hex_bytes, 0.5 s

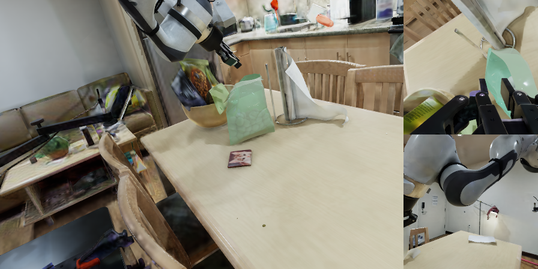R 76 181 966, 51 76 41, 10 43 -90, 23. Camera 468, -10 39 91, 97 24 0

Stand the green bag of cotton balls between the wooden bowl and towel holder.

8037FA7FB800800800BE3
